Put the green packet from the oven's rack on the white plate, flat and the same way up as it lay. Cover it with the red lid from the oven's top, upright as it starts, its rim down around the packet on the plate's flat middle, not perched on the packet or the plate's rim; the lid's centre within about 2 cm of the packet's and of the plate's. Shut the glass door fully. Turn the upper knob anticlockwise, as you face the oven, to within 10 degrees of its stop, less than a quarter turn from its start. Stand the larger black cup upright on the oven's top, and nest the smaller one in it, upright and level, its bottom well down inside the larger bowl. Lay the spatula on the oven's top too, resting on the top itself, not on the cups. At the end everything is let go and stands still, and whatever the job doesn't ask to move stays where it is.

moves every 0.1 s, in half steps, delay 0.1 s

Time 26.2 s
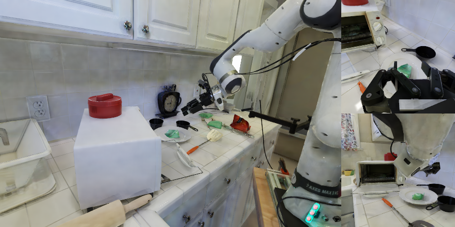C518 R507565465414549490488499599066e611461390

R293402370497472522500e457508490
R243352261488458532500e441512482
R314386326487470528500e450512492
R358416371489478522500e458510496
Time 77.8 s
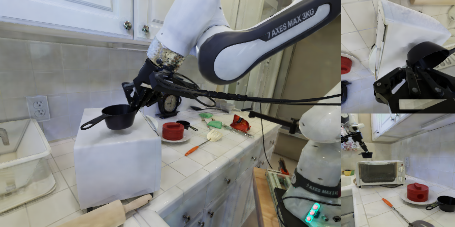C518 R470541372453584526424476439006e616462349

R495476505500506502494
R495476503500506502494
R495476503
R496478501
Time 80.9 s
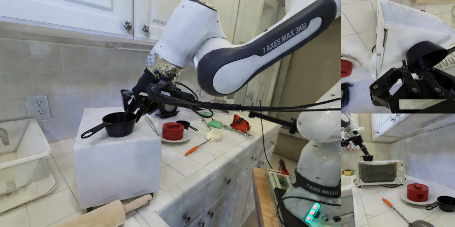C518 R470547373453584527423476441033e613462349

hold
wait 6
R512472493
R524446485
R543404475500500498509
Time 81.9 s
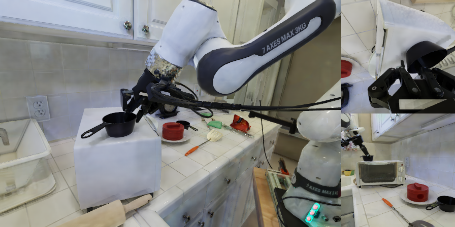C518 R470546372452584527423475441033e616462349

R559372467500500498509
R552394473500500498506
R540432481
R529476492
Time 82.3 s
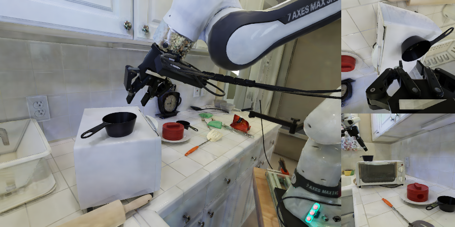C518 R475530368451583528423474442042e623462345

R520502501
R516510504498498493500
R516510504498498493500
R512508501
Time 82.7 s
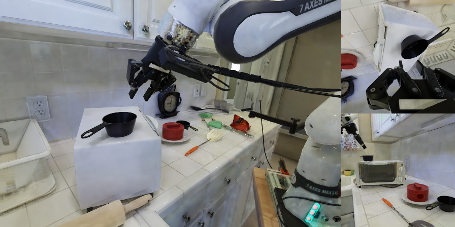C518 R476529368452583528423476442042e626463343

R509506498
R505504497
R503502497
hold
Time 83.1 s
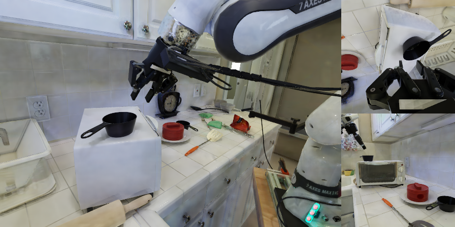C518 R477530368453584527423476441042e626463343

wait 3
R499498512e501500502
R497496538500498502500e497496514
R495496579e491490529
R494500626498496501500e482484547
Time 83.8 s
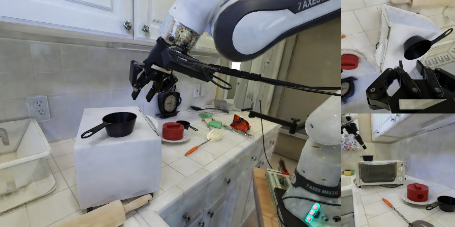C518 R478529373454584528423477441042e626462345

R496510670496494501500e473478570
R500530706494492499500e462476590
R511554735494490499500e453474608
R529580754497490497500e448478621
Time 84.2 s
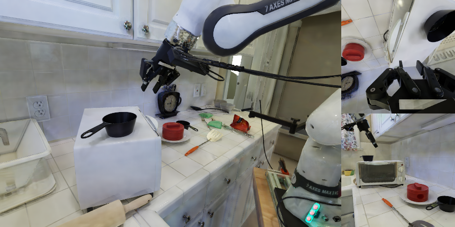C518 R481529403454584528423478440042e624460353

R552606761499492494500e449484628
R576628759500492490500e449490628
R551600671502492492500e459496593
R566608662504492491500e460502589
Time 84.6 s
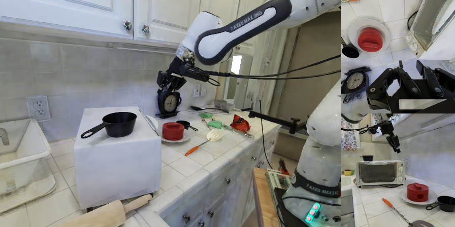C518 R494544445458587527423481439042e619458368

R587616661507492487500e463506586
R622632677508494483500e466510591
R644642679509496480500e464512590
R645638656509494480500e463516586
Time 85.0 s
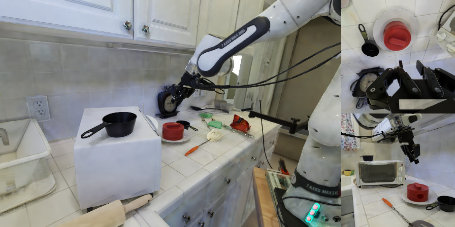C518 R513559471464589529422489438042e615459379

R627622623509494480500e466516572
R596596587508494483500e470514557
R557568553507494489500e476512540
R523540526506494493500e482508524
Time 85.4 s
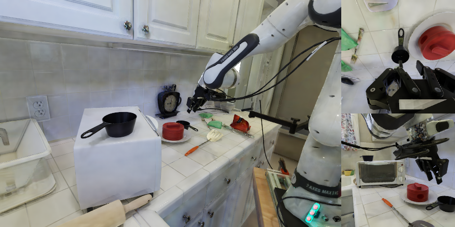C518 R533574488472591531422498437042e613460388

R502524509505494497500
R491514502
R490514500
R492514500
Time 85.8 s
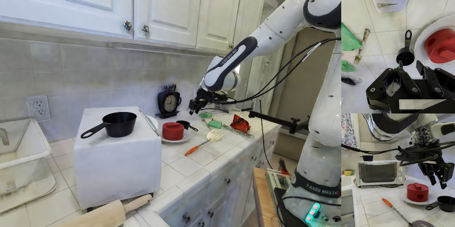C518 R534575489473591532423499436042e612460389

R494514501
R496514501
R497512503
R497508503
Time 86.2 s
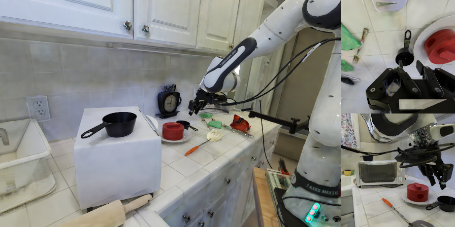C518 R533577489472591532424500435042e611461390

R499502504
hold
R500496502
R500496502
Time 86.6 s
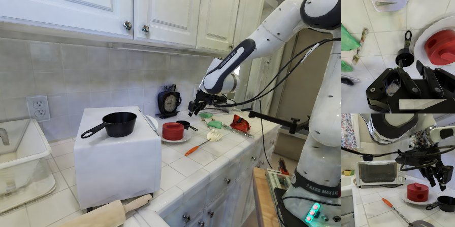C518 R533578489472591532424500435042e611461391

R500496502
R500496502
R500496502
R500496502
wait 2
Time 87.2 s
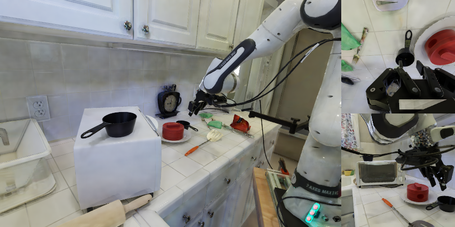C518 R533577489472590533424500435042e610461391

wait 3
R504520491
R510540486
R513570479
R517592473500502500500
R514588475
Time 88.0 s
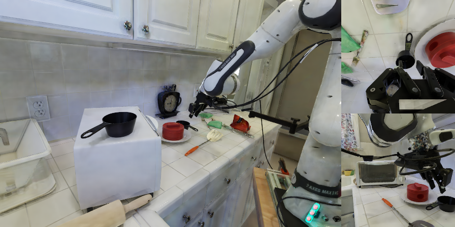C518 R535583488473591532424501435042e609462392

R506580485
R497568495
R488560505
R487560513
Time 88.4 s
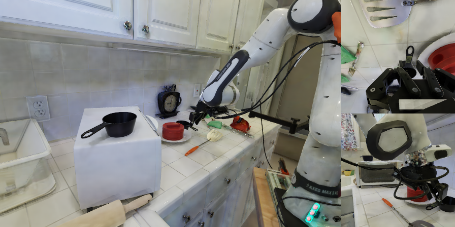C518 R535594486474591532424501435042e604464397

R488544514
R492530515
R495516513
R496508509
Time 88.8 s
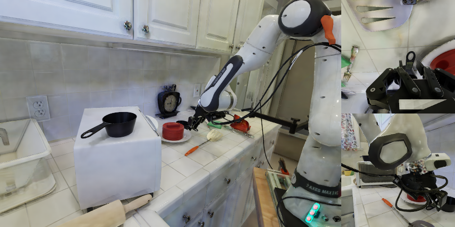C518 R534599487474591532424501435042e601466400

R496504507
R497506505
R499506506
R499506504
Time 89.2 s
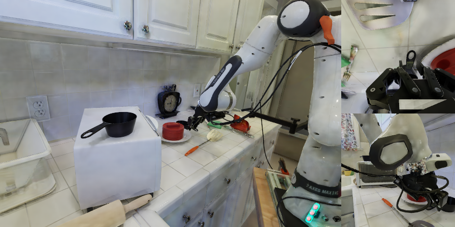C518 R534599487473591532424500435042e601467401

R499504504500502500460
R500502502500502500460
R500500500500502500462
R500498498500502500471
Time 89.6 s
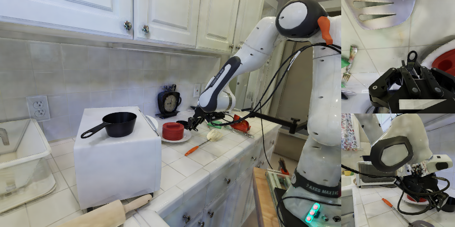C518 R534599488473591533423500436020e600467402

R500498498500500500480
R500498498500500500481
R500498498500500500481
R500498498500500500481
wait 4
R500484498
R500472498
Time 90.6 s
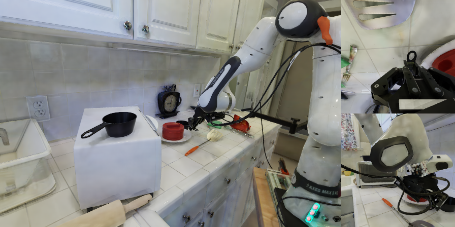C518 R534599488473591533424500436019e601467401

R503448495
R507430489
R527414465
R547408443
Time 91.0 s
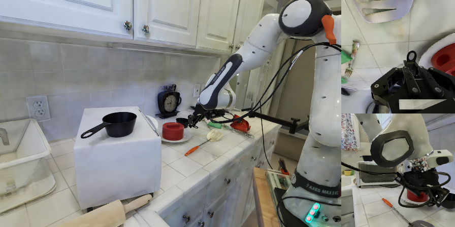C518 R533592489472590534423501436019e604464397

R566408421
R578410406
R564434421
R549458440
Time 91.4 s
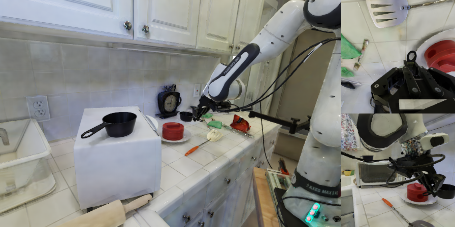C518 R539580481472590533423500436019e614460387

R534482463
R526496477
R520502486
R517502490
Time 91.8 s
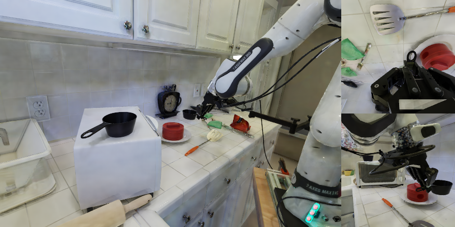C518 R542578477472590533423499436019e619458382

R516498494
R511494497
R507494498
R502496499
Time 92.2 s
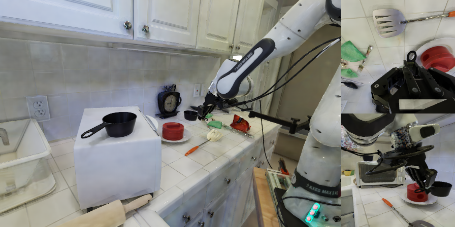C518 R544578477473591533423500436019e620458381

hold
hold
hold
hold
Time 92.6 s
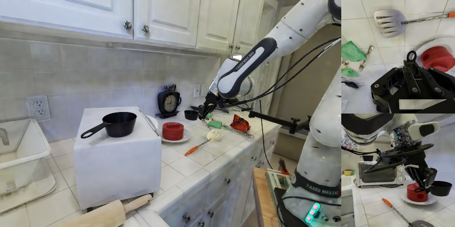C518 R544578476473591533423500436019e621458380

hold
hold
hold
hold
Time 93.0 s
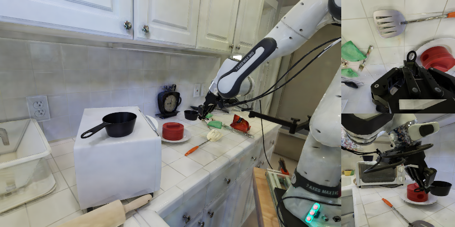C518 R544578476473591533423500436019e621458380

R496498501e500500502
R486492499500496500490e500500500
R473480493502492500490e505500497
R454466487504484501490e510500494
R435448480506476501490e516498492
R420430473506470501490e525498490
R412416464508464502490e531498489
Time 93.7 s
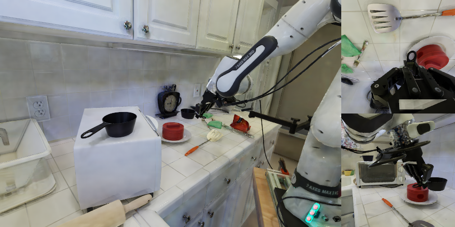C518 R536573473470590532429501430019e622458379

R404404456510458502490e539500493
R400396447510454502490e544500496
R396390436510450502490e549502503
R395384425512448503490e551504510
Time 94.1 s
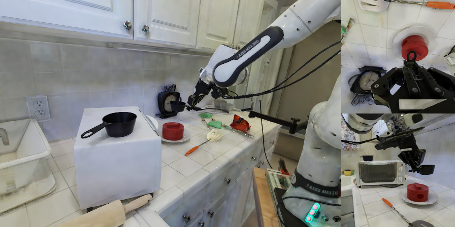C518 R521559465462588530445504417019e627458378

R395380415512446503490e553506521
R399378406512444503490e552508531
R405378399510440502490e552510541
R412380395509440504490e549514555
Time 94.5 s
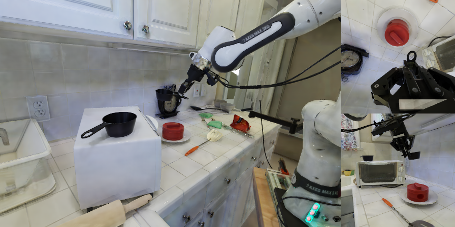C518 R505541450453585523469509405019e635459381

R419386392507438504490e542516566
R428394390505438503490e535520578
R435404392505438503490e524524588
R441414393504438501490e512526595
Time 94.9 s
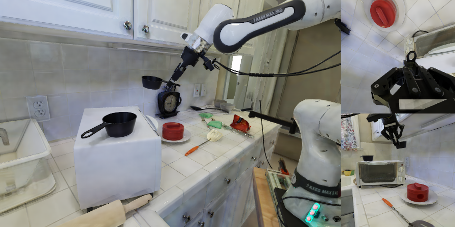C518 R494525433447584512497512401019e641461390

R445428394502438500490e498530602
R449442397500438500490e483534607
R450456401500438498490e468538607
R453472404499440498490e454540606
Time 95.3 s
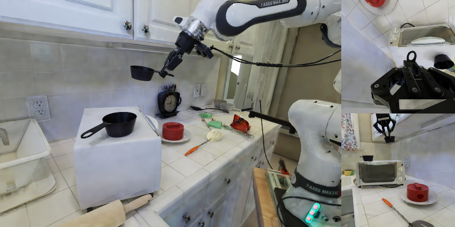C518 R488516417446584497526513404019e640465403

R453486406497442495490e440542603
R452500408498442493490e427546598
R454512411498444493490e416548591
R453524413496446491490e409548581
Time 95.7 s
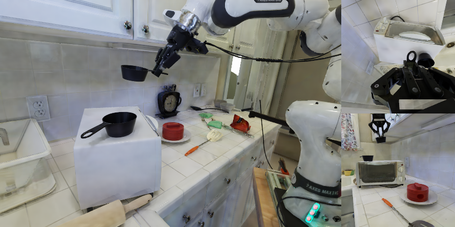C518 R483517403453586483550510414019e633470415

R455532415496448491490e403548571
R456536417496452491490e401548561
R458540420496454491490e401546550
R461540425498458491490e404544541
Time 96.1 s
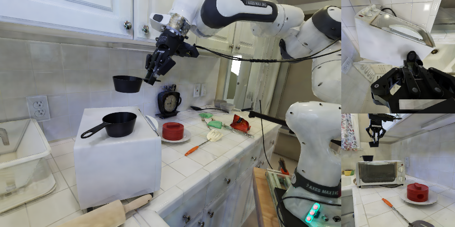C518 R479524391464589472569505428019e622476424

R461538431498462493490e408542531
R465534440498466493490e416538523
R467528449497472495490e428532516
R471518460499476498490e440526510
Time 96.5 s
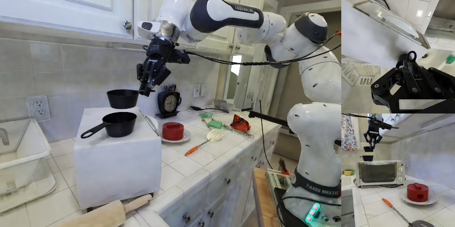C518 R477531382474591467579500439019e612481428

R472508473498482500490e453520507
R475498484500488502490e466514504
R475492492499492504490
R477490494499494504490
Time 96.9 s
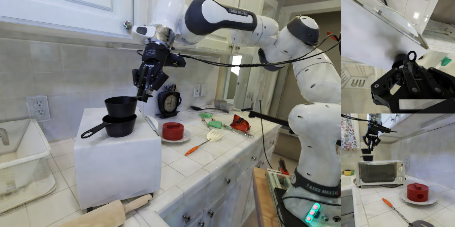C518 R477534379477591466582499443019e608483429

R477490494499494504490
R477490492499494504490
R477490492499494504490
R481492493499494504490
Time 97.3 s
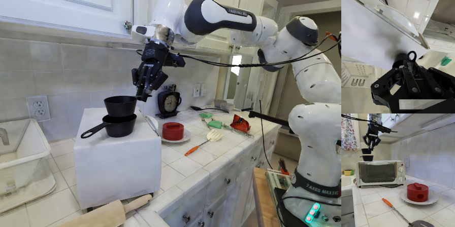C518 R475533379477591465583499444019e607483429

R486494497
R494498499
R498498501
hold
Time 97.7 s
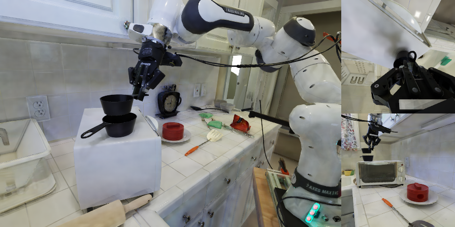C518 R474532378477590464584500445019e606484429

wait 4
R505514505
R509530513
R509548513
R510560509
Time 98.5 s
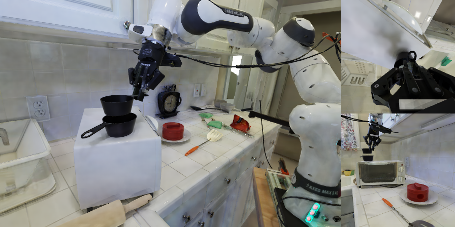C518 R474535380477591465584500445019e605484430

R510566502
R507566498
R505546495
R505526497
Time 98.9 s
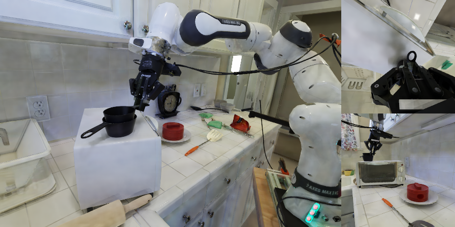C518 R474544380479591465584499446019e605486431

R503510497
R502504499
R502504500
R502504500
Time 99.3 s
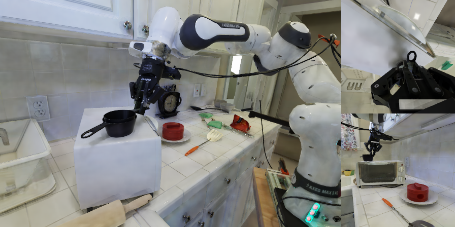C518 R474544380478591464584499446019e606487432

R504504501500502502520
R504502501501502502520
R504500501502502500520
R504498501502500500512
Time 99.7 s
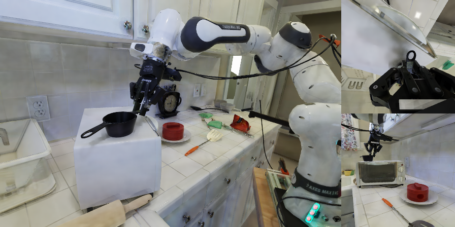C518 R475545380477590464584500445035e606487432

R502498500
hold
hold
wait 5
R506478510
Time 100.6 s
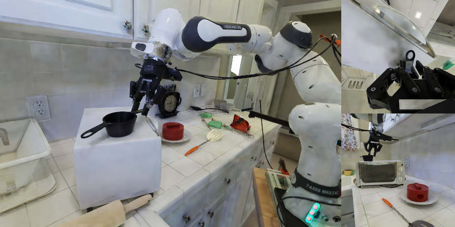C518 R475545380476590464584500445039e607486432

R510452517
R520414529
R525384541
R521406532
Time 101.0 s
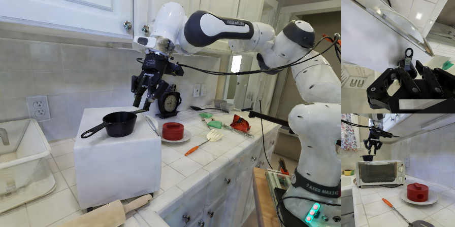C518 R477536383475591466583502445039e609485432

R514440520
R507476506497498495500
R505492497495498495500
R503494495495498495500
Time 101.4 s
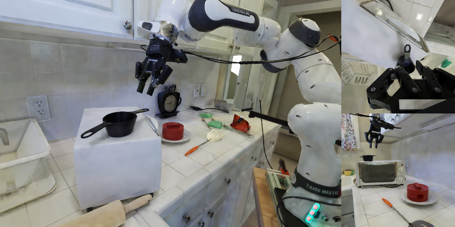C518 R478530386475591466583502444039e612484431

R500494498
R496494499
R496498499
R494500499
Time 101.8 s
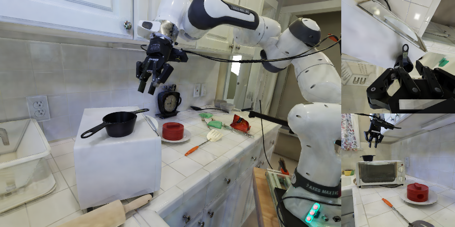C518 R479529386477591465583500445039e611484431

R496502499
hold
hold
hold
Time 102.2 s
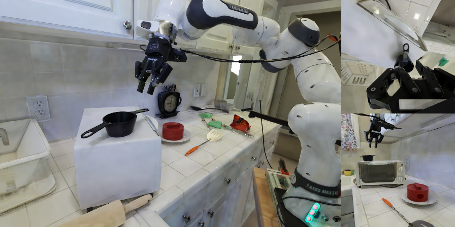C518 R478529385477591465583500445039e611483430

hold
R503498503e506498499
R509494513505502503500e518486492
R519490525513504505500e536470478
R531490540523506508500e557450460
R545496552532508506500e575432438
R556516559540510504500e583418413
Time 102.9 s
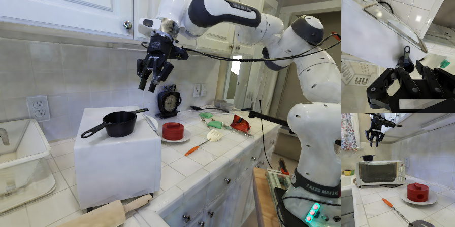C518 R480526390475592471583505444039e615479426

R561546564548512499500e580410390
R567580572551514492500e567410368
R573618579551514484500e545414355
R582650588551514475500e518424348
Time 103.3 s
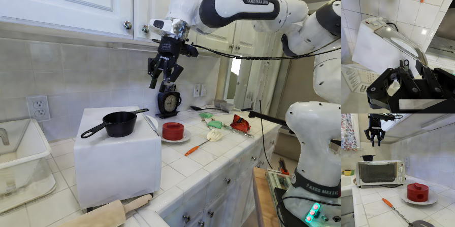C518 R490532400476597493580515442039e624469413

R590676596546514470500e491436350
R602694599539514464500e466452360
R614700597532514460500e445466378
R623696589524514460500e433480402
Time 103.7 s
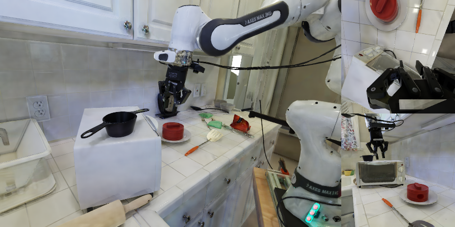C518 R504557415495599515579513440039e622461395

R624680575515512463500e429490425
R615656559508510467500e436498450
R597622542504508474500e450502469
R569584523501504486500e469502484
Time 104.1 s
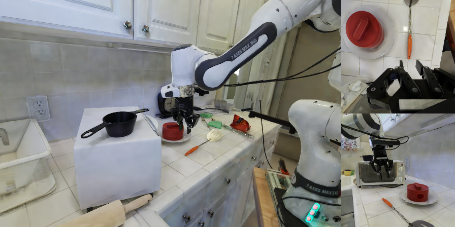C518 R522581427517596522576502435039e612459384

R538546505e491500494
R518522494
R509508490
R507504489497500505500
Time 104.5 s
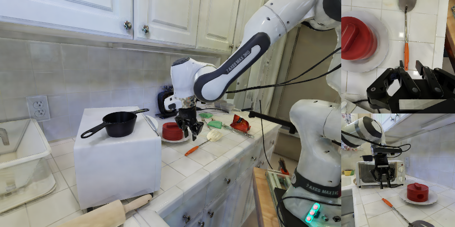C518 R526586429522595524576499435039e607460381

R507504489497500505500
R507504489497500505500
R509504490497500505500
R509502490
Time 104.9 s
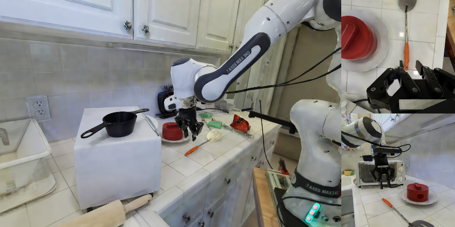C518 R526587428521595524576500435039e608460382

R508498492
R506494493
R503494497
R500496498
